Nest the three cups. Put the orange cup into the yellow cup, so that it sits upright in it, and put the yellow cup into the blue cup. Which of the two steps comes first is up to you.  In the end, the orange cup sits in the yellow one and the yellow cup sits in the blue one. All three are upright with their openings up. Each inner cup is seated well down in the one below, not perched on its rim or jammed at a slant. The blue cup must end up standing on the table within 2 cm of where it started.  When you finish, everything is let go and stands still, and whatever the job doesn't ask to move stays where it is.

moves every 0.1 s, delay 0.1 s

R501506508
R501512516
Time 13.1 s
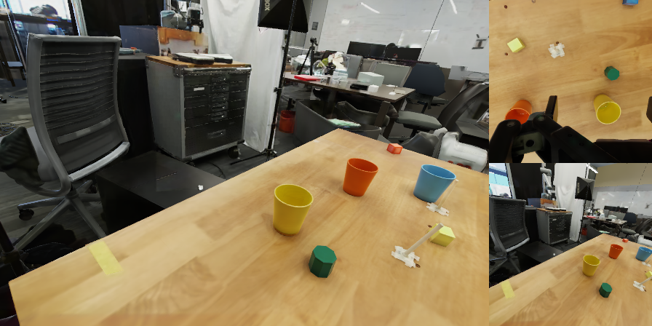C528 R579498328494599491419490442088e657423239

R503524532501501500500
R504533545
R506544558502501499500
R507552565502501498500
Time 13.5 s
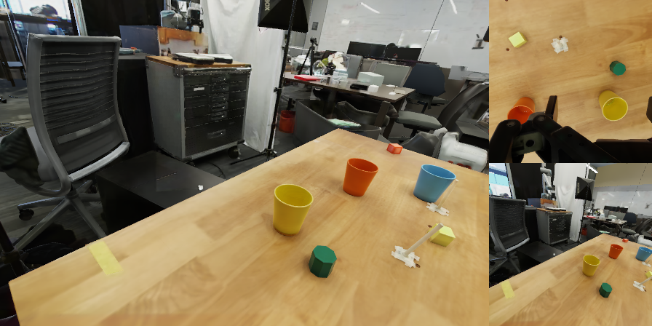C528 R579503335494599492418490443088e654423244

R507556569502501497500
R506557570502501497500
R505558570503501497500
R504558569503501497500
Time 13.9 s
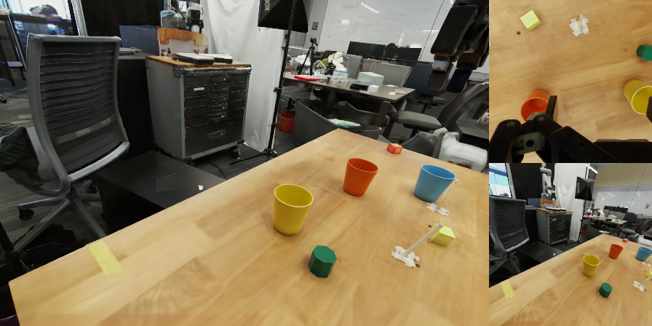C528 R581520353495600493417492446088e645423256

R504560566503501497500
R504562564503501497500
R503564561503501497500
R503566559503501497500
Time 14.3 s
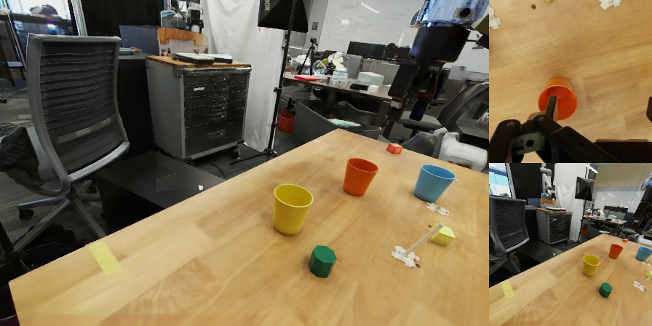C528 R583538370497600496415496447088e635428272

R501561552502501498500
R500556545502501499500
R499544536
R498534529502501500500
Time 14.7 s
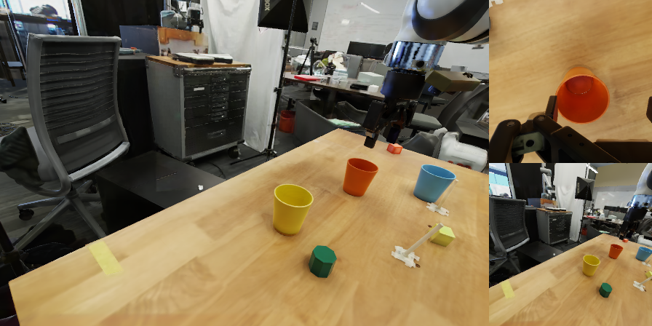C528 R584557382501600498414499449088e627436285

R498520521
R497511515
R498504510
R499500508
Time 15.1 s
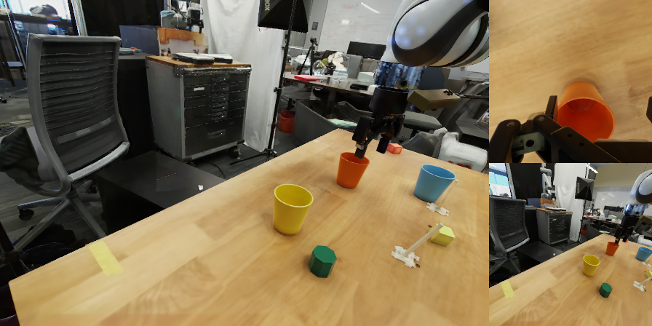C528 R584565387502600499414501449088e624440291

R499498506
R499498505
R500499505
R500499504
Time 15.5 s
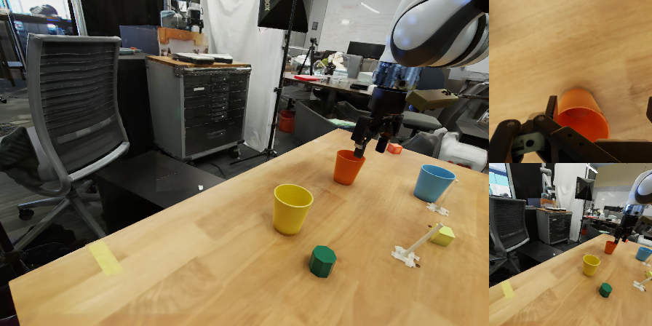C528 R584565388502600499414501449088e623441291

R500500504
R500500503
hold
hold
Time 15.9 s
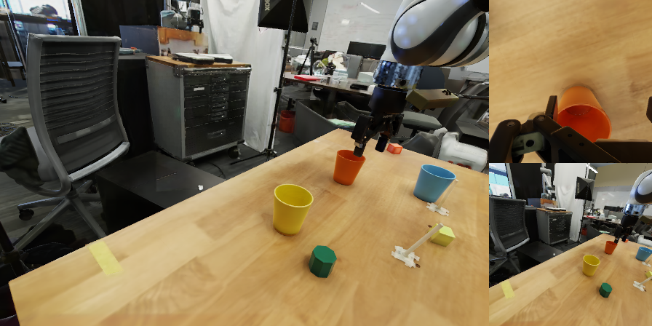C528 R584565389501600499414500450088e623441292

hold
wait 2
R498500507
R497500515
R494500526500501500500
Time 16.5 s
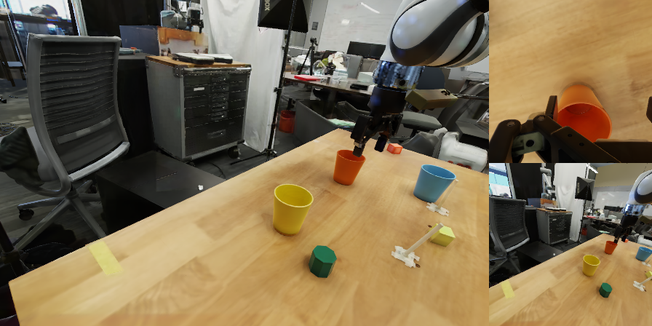C528 R584565390500600500414500449088e623442292

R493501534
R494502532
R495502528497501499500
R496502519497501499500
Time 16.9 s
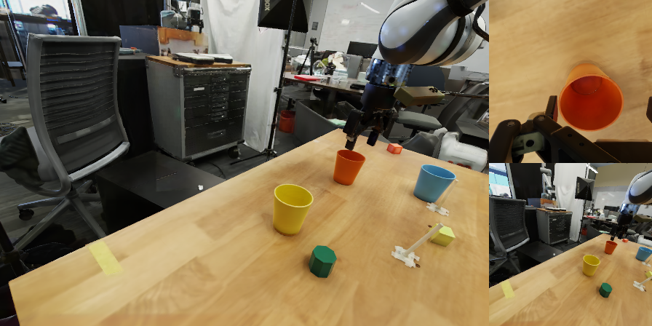C528 R582564399500600502413501450088e622445296

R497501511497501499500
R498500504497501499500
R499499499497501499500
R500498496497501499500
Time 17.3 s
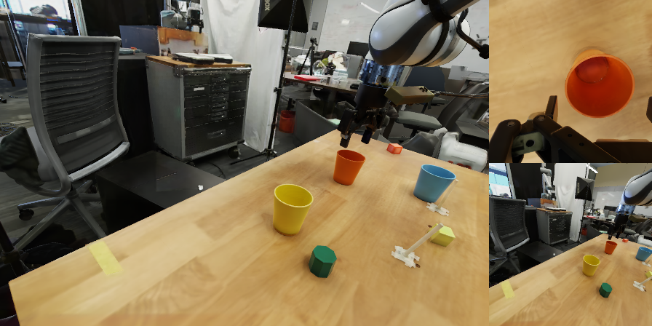C528 R581565404500600502413501451088e620449300

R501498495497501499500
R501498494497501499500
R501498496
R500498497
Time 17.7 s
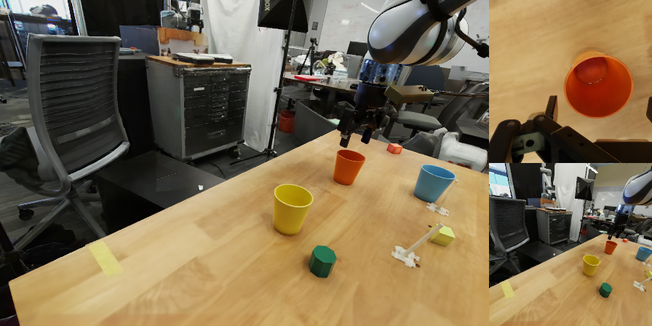C528 R581565403500600501413500451088e620450300

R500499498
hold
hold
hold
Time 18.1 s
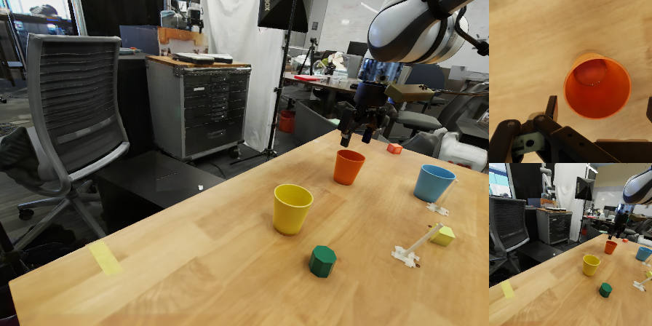C528 R581565403500600500413500451088e620450300

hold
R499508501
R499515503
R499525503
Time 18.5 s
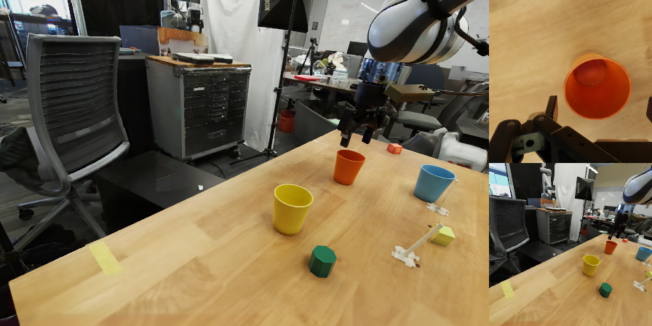C528 R581565403501600499413500452088e620450300

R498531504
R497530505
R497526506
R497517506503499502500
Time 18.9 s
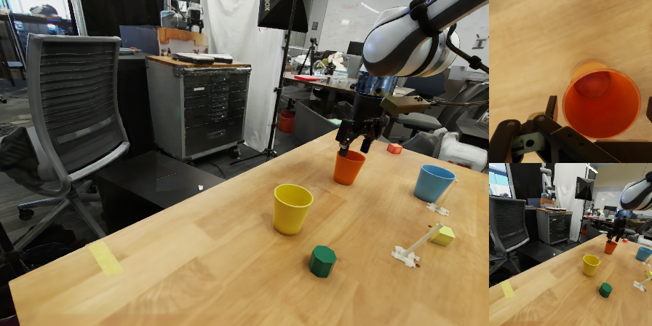C528 R582573402502600497412500452088e619453302

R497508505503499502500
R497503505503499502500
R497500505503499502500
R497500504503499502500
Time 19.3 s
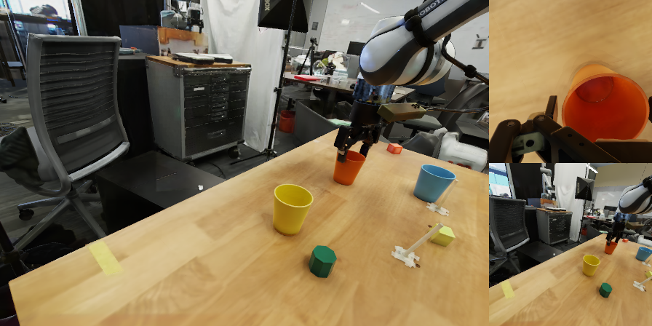C528 R582576402502600497412501452088e618454304

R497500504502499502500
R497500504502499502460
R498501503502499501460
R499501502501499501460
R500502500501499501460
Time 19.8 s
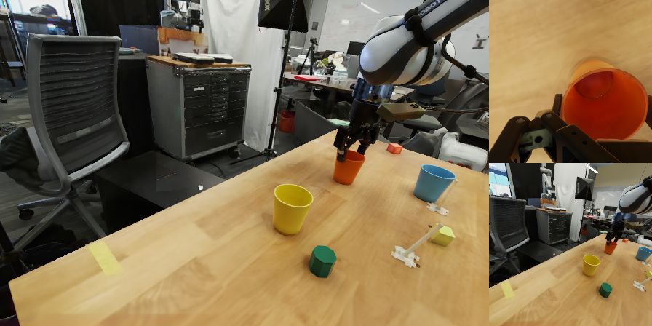C528 R581576403501600499412500452078e618454304

R501502499500499500460
R501501498500499500460
R501501498
R501501498
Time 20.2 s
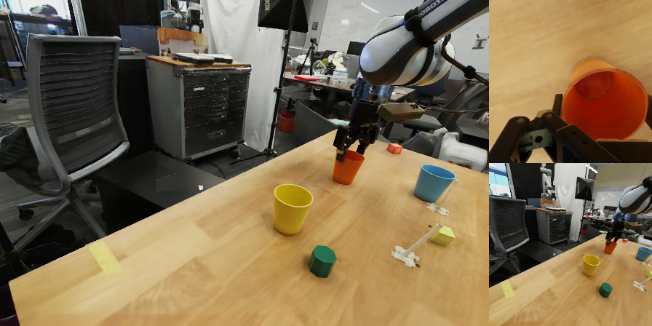C528 R581576403500600500413500451078e618454304

R501501498
R501501498
R501491497
R500481496
R495464491
R489447485
R479435471499498499490
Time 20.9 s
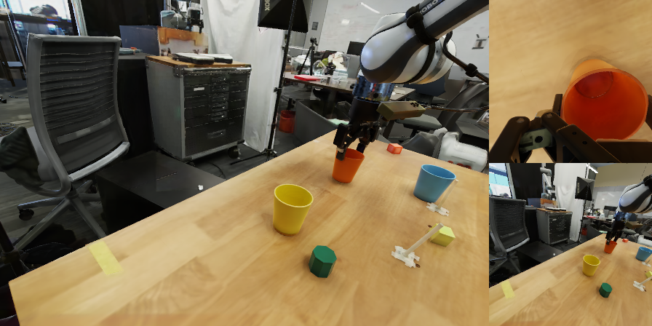C528 R580573404500600501413500451078e619453302

R470430457498497499490
R462437444498496498490
R459447437499496497490
R458463433499496496490
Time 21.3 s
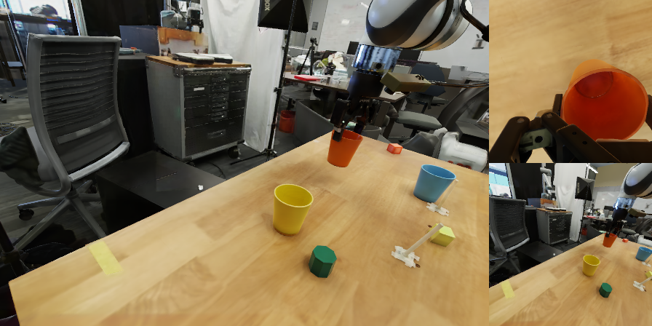C528 R568557395496600500416497446078e619445294

R457476432499495495490
R458485432499495495490
R458490434500495495490
R458491437500495496490
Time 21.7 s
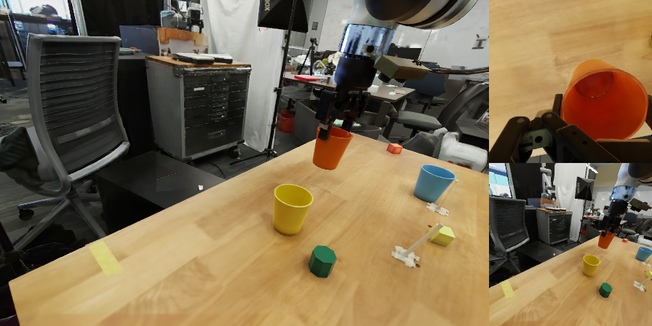C528 R552551375497600499420497440078e618439285

R457491439501495496490
R462490448502495497490
R466490455503496497490
R476491468503497497490
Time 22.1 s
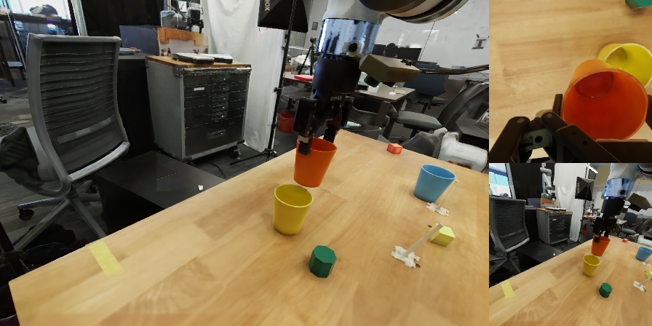C528 R537552356498600497425497434078e616437279

R483491477503498498490
R491491488503499498490
R496491495503500498490
R500491500503501498490
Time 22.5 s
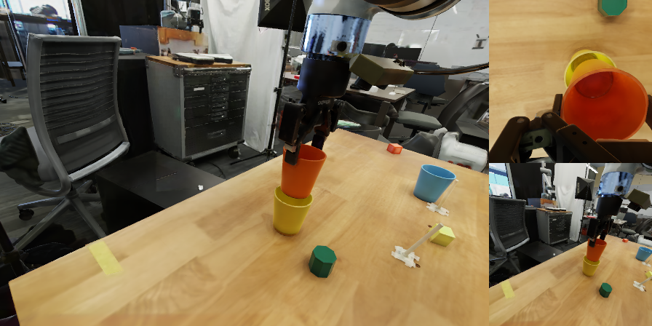C528 R530552348499600497428497431078e614437277

R502491502503501498490
R503491503503501498490
R503491503503501498490
R503491503503501498490
R503491503503501498490
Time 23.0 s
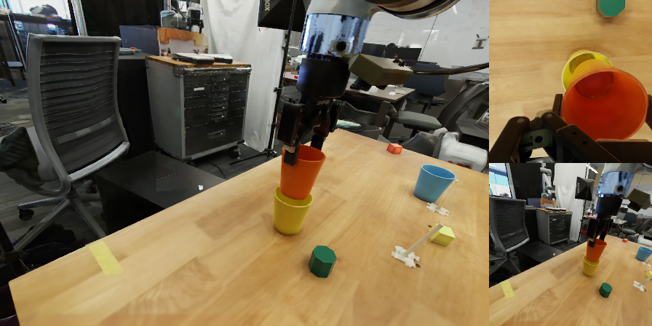C528 R529552347499600497428497430078e614437277

R502491502503502498490
R502493500502502498490
R502496499
R503499499
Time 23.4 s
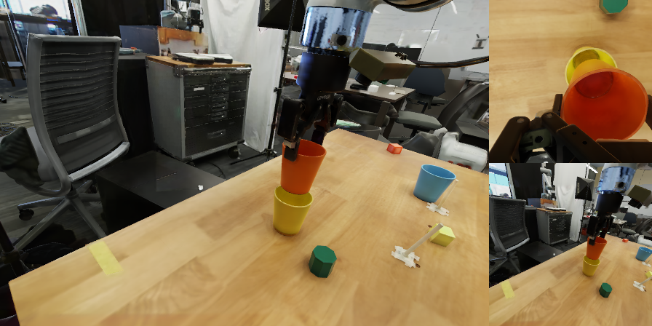C528 R529549348500600500428500431078e615436276

R503501500
R504501500
R502501500
hold
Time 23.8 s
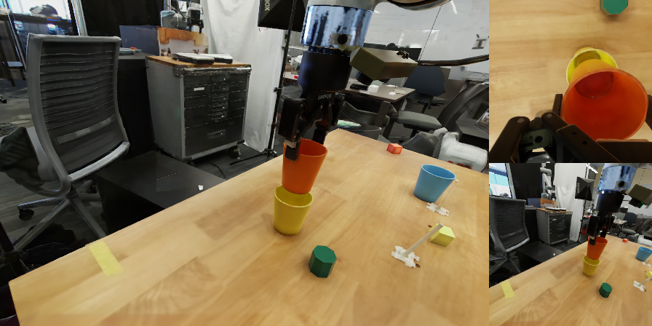C528 R530549348500600500427500431078e615436276

hold
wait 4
R496507503
R494515504
R494535504
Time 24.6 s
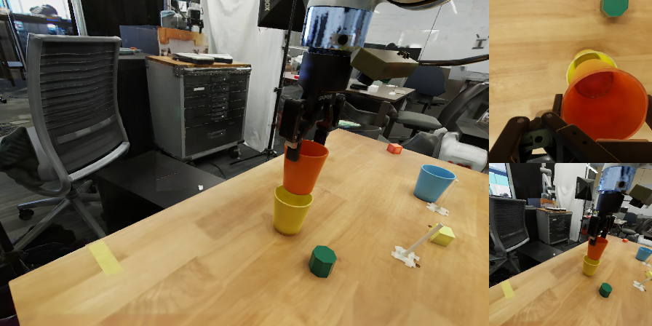C528 R530550348501600500427501431078e614436276

R494554504
R493558505
R493556505
R494542504
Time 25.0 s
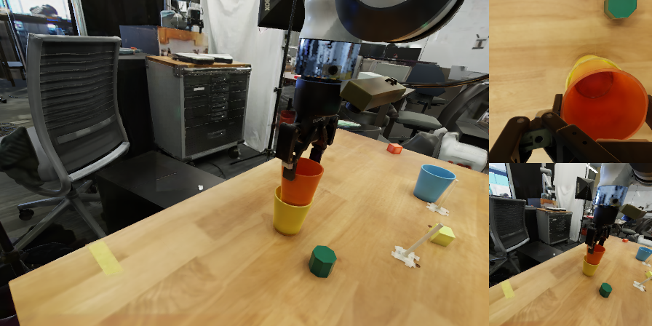C528 R530561347503600498427501431078e611439279

R495528503502500503490
R496515502502500503490
R497508502502500503490
R497504501502500503490
